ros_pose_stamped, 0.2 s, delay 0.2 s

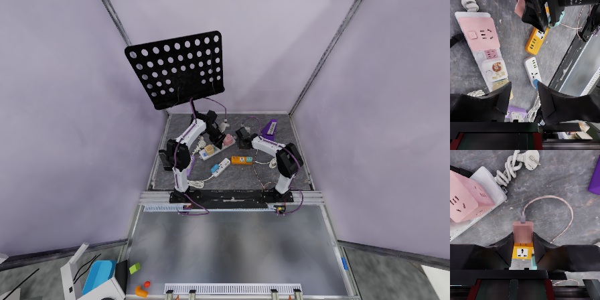R 353 -93 74, 54 1 -84, 0 -100 -1, 42. L 320 78 160, -10 -56 -82, -84 -40 37, 59. Camera -151 35 941, 48 0 -88, 0 -100 -1
right_pose: {position: {x: 0.3535, y: -0.0930, z: 0.0743}, orientation: {x: -0.960, y: 0.004, z: -0.279, w: 0.006}}
right_gripper: {position: 0.0421}
left_pose: {position: {x: 0.3202, y: 0.0777, z: 0.1598}, orientation: {x: 0.830, y: -0.472, z: 0.100, w: 0.281}}
left_gripper: {position: 0.0588}

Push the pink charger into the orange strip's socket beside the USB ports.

right_pose: {position: {x: 0.3208, y: -0.0877, z: 0.1325}, orientation: {x: -0.897, y: -0.033, z: -0.441, w: 0.011}}
right_gripper: {position: 0.0289}
left_pose: {position: {x: 0.3025, y: 0.0296, z: 0.1874}, orientation: {x: 0.787, y: -0.458, z: 0.057, w: 0.409}}
left_gripper: {position: 0.0500}
